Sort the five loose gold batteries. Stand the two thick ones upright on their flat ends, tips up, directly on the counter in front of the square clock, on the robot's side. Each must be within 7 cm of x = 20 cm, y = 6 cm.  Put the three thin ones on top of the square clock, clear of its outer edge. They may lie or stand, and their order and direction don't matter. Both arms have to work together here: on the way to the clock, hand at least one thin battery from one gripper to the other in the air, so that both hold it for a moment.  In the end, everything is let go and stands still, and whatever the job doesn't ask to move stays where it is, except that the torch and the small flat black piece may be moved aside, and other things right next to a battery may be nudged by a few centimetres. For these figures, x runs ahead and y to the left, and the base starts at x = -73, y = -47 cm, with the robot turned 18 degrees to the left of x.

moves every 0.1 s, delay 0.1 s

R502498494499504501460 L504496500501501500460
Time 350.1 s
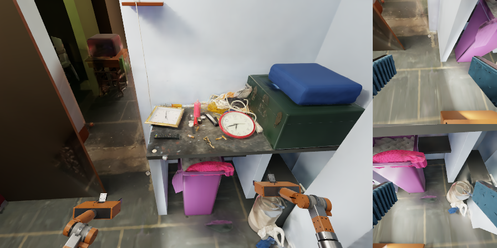C536 R600692387500569573600500501088e603653255 L410705369503570572600497499088e402655238 E500537

R503494490498507502460 L510490500502502499460
R506488482495514505460 L517483501503505499460
R510484474493521507467 L524476502505507499467
R511479470492525509480 L528470503506509499479
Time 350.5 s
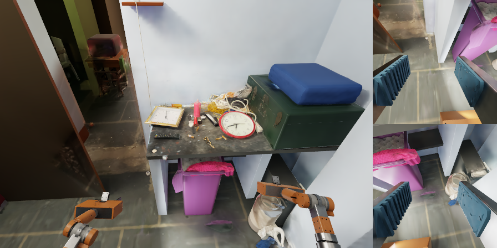C536 R603689380509574567598504482047e597653254 L415700369507567574600497494047e401655237 E500537

R512477468490527509492 L531468502506510499491
R512477468491527509500 L531466503506509499500
R513476468492527509500 L531465505506509498500
R513478466491528509500 L531465504506510498500
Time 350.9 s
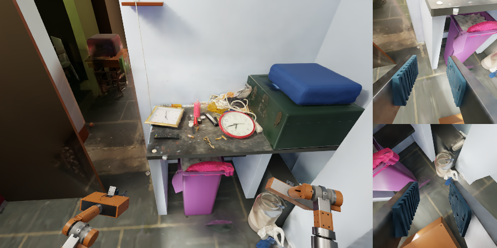C536 R610682363523586546581510442033e584652259 L428687370518561577598497479034e398655237 E500537

R512478467491528509500 L530466502506510499500
R512478468491527509500 L531466502506509499500
R513478468491527509500 L531467502506509498500
R514480471492525508500 L529469502506509498500
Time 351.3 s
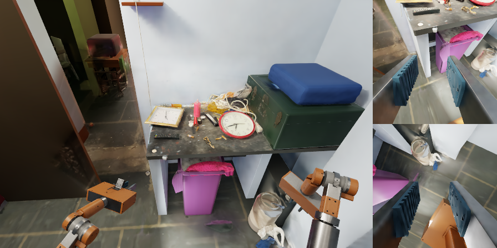C536 R616674346525595520546506412033e577648269 L441673371530554579594499465033e394654241 E500537

R514482475493522507500 L525472502505508499500
R510486482495516505500 L518480502504506499500
R507490490498510502500 L512486501503504499500
R503495497499504501500 L506493500
